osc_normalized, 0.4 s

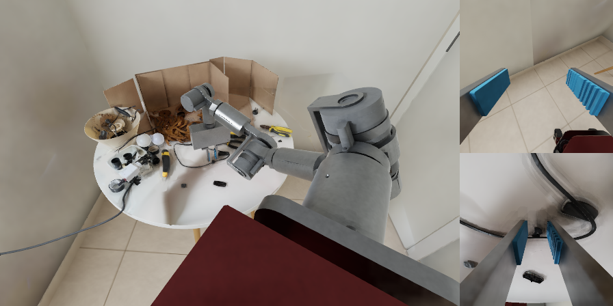R 410 -550 25, 0 0 -100, -61 -79 0, 25. L 462 366 -36, 75 -1 -66, 0 -100 2, 74. Base. Head -58 46. Camera 21 -65 682, 37 -59 -72, -85 -53 0

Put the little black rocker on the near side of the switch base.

[-0.010, 0.004, -0.059, -0.002, 0.000, 0.004, 0.33, 0.000, 0.000, 0.000, 0.000, 0.000, 0.000, -1.00, 0.000, 0.000, 0.000, 0.000, 0.000]
